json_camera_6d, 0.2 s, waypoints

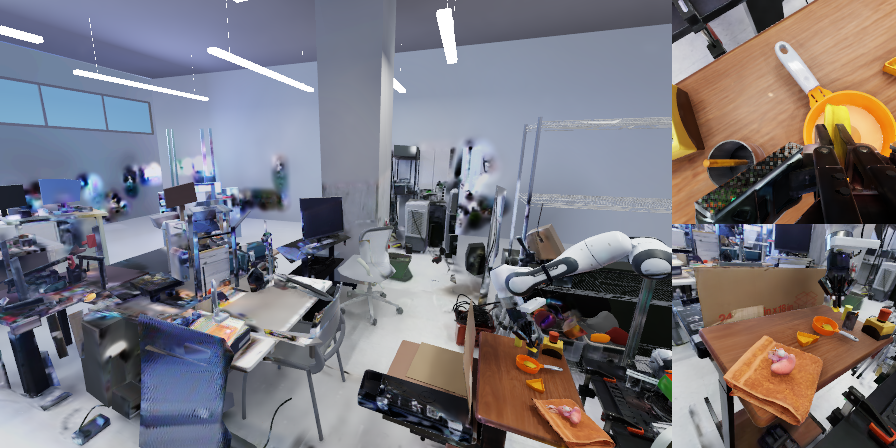R 828 513 1330, 31 93 -19, -83 17 -52, 9. Camera 888, 0 -98 -22
{"arm": {"position": [0.828, 0.513, 1.330], "rotation": [0.457, -0.319, -0.830, -0.834, 0.170, -0.525], "gripper": 0.009}}

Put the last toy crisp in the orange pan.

{"arm": {"position": [0.823, 0.520, 1.327], "rotation": [0.436, -0.332, -0.837, -0.846, 0.166, -0.507], "gripper": 0.000}}
